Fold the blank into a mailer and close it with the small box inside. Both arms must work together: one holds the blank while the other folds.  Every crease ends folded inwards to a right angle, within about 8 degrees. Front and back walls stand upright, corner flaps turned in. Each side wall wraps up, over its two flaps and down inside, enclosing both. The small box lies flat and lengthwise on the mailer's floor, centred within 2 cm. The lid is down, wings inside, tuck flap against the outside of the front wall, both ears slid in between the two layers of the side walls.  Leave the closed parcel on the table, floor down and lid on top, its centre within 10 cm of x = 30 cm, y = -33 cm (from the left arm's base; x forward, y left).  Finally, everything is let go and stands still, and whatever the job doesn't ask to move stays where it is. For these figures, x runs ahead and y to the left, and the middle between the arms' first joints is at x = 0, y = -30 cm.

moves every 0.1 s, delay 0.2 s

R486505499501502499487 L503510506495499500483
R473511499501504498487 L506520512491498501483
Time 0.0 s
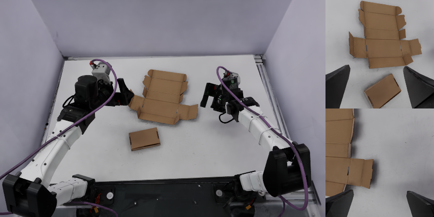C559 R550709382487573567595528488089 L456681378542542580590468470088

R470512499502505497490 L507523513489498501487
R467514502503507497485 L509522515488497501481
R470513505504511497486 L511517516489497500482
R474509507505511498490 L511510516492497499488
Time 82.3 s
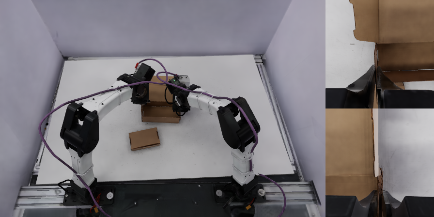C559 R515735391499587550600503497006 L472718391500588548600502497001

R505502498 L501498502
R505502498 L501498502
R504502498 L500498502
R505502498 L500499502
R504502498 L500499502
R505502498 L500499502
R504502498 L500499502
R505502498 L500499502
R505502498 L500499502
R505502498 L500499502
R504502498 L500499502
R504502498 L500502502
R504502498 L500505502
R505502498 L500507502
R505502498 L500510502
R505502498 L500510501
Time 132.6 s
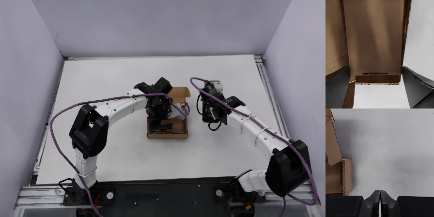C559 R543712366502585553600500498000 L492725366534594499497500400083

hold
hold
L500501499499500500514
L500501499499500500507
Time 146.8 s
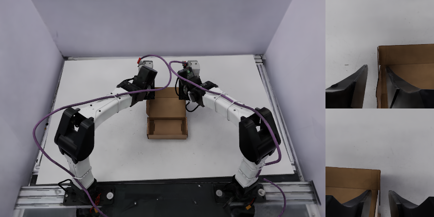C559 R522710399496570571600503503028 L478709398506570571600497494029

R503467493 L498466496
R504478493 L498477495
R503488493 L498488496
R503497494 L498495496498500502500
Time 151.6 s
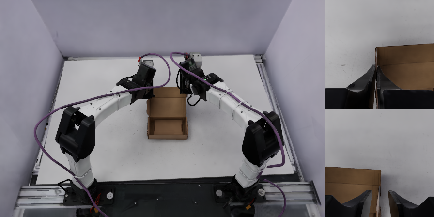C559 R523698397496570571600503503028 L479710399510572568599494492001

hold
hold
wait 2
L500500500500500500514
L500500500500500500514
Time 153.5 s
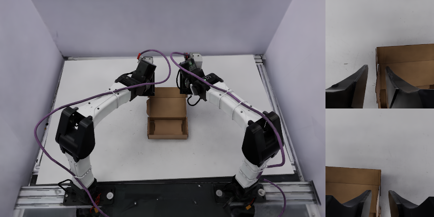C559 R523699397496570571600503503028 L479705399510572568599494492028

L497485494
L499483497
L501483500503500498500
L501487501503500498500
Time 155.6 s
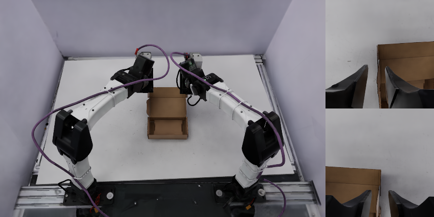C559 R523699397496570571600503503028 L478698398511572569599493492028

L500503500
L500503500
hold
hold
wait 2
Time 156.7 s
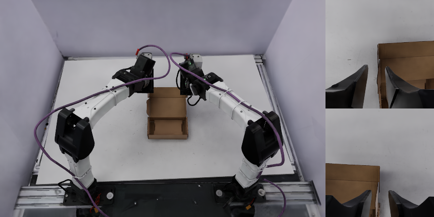C559 R523700396497574568600502502028 L478700398509575565600495493028

R497524467471502498500 L495518460473497506500
R497523465470502498500 L495518458472497506500
R497522464470502498500 L494518456472497506500
R497515472477501499500 L495512463478498505500
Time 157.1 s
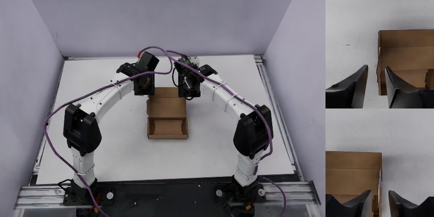C559 R522704390501586550600500499028 L478704392504587550600498497028

R499510478484501499500 L496507471485499503500
R500510488490500500500 L499507482491499502500
R499512497494500500500 L503509491494500501500
R498511500495500501500 L503508494496500501500
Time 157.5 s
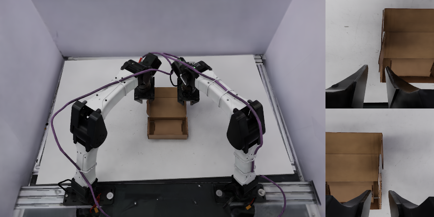C559 R522709384503594534600497498028 L477708386500594534600501499028

R499515503495500500500 L504511496496500501500
R499517505496500501500 L505510498
R500517506496500501500 L506509500
R499515504496500501500 L505507499
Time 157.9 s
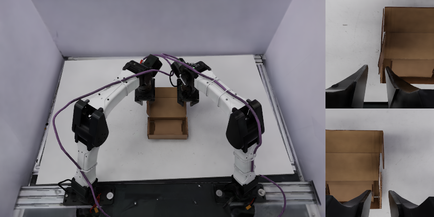C559 R522711384503595532600497498028 L477711386498595531600502499028

R501516503496500500500 L505507499
R503517503495500499500 L505505499
R504518504495500499500 L505506500
R505519504495500499500 L505508500
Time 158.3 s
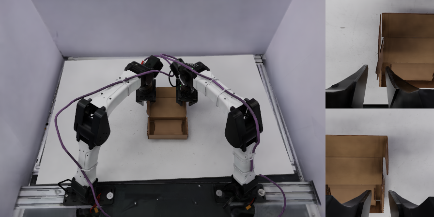C559 R520712386502594533600499498028 L478714387498595531600502499028

R505517504496500500500 L505507499
R504514502496500500500 L504504498
R504512500496499500500 L503500497
R504511499496499499500 L503499496
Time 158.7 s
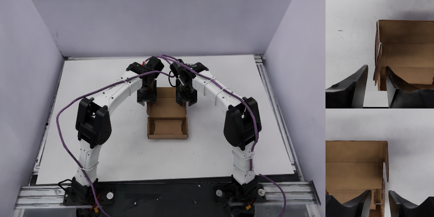C559 R521715387502594533600498497028 L478716388498595531600502499028

R504511499495499499500 L502499496
R504510498495499499491 L502499496498500500491
R504509498496499499491 L502499496498500500491
R503505498497499499493 L501499496498500500493
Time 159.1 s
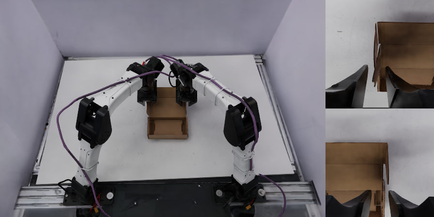C559 R521716387502595532600499497027 L479716388499595531600502499027

R502501497 L500500495
R501500497 L500501495
R501500498 L500500497
R501500498499500500489 L500500498500500500490
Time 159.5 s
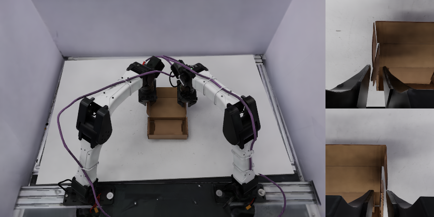C559 R521718387502595530600498498020 L479716388499595530600501499019

R500500499500500500489 L499500500500500500490
R500499500500500500493 L499500501501500500494
hold
hold
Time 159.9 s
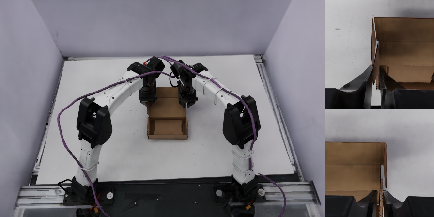C559 R521718387502596529600498498008 L479716387499596529600502499008

hold
R500499501500500500492 L499500500500500500492
R500499501500500500492 L499500500500500500492
hold
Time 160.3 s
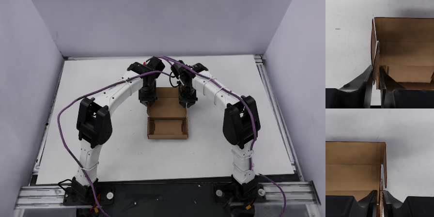C559 R522718387503596529600498498006 L479716387499596529600502499006

R502499501 L496500501
R502499501 L496500500
R502499501 L496500500
R501499501 L496500500
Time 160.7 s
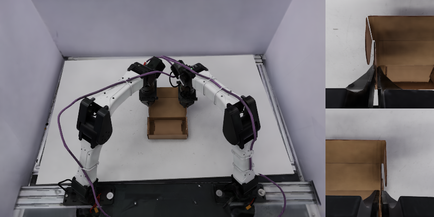C559 R521718387502596529600499499002 L480716387500596529600500499001

R501499502 L496500500
R501499502 L497500500
R501499502 L498500500
R501499501 L498500499
L498500500
R501499501 L498500500
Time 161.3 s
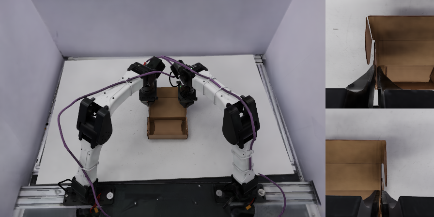C559 R521718387502596528600498499001 L480716387500596529600500499001

L498500500
L498500500
L498500500
L498500499
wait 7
R501497497508501500499 L499497497508500501500
R501495494516501500499 L499495494516500501500
R502493490523501500499 L497493491522499501500
R501492491526501499499 L498492491525499501500
R501493494528501499499 L498493494526499501500
R501493496529502499499 L498493496527499501500
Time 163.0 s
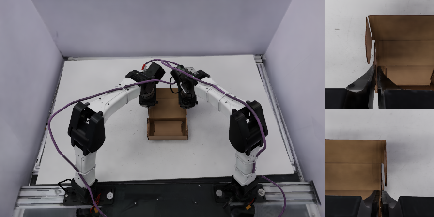C559 R521717383501591541600499500001 L480715384501591542600500499001

R502494495529502500499 L498493497527499501500
R502495495528502499499 L498494497527499501500
R502496495528502499499 L498495497527499501500
R502496494528502499499 L499495496527499501500
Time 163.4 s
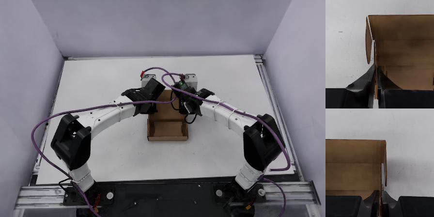C559 R521715379501578562600499500001 L480713379501577564600500498001

R502498494529502500499 L498497495527499502500
R502498493529501500499 L498498495527498502500
R502499493529501500499 L498499495527499502500
R502500493528502499499 L499499494526499501500
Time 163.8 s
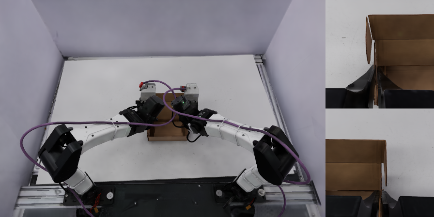C559 R521714376501559581600499499001 L480713375501557582600500499001

R502501493526502499499 L499500494524499501500
R502501493523501499499 L499500495522499501500
R502501493520500499499 L499500495519500501500
R502501494519500499499 L499500496518499501500
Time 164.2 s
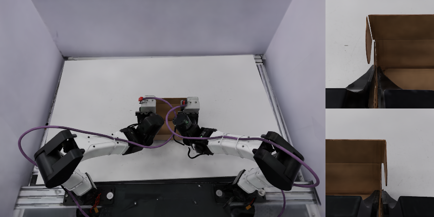C559 R521714373501536593600500499001 L480713371501534594600501499001

R502501494519501499499 L499500497517499501500
R502501493519501499499 L499500497518499501500
R502500494514500499499 L499499498514499501500
R503498495509499499499 L499497500509499501500
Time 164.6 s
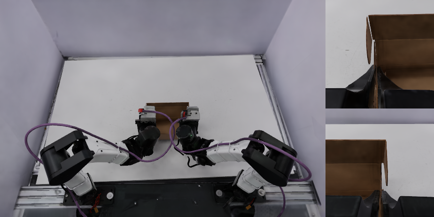C559 R521715371502518598600500498001 L480714369501517598600501499001

R503497496505498499499 L498496501505499501500
R502497496503498499499 L499496501503499501500
R502499496 L499498501
R502501496
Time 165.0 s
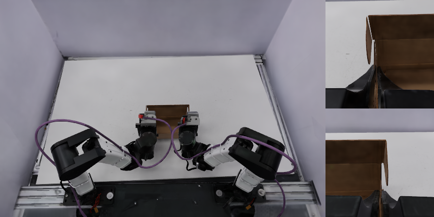C559 R521715370502510599600500497001 L480714368501509600600501499001

R502501497
R501501498 L498500501
L497500500
L497501500
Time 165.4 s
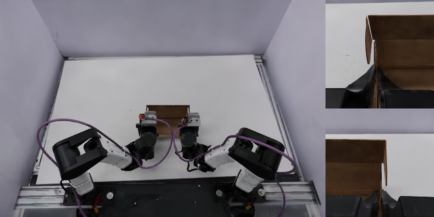C559 R521714370502508600600500498001 L480714368501508600600501499001

R500502500 L497501500
R500502500 L498501500
R500502500 L498501500
R500502500 L498501500
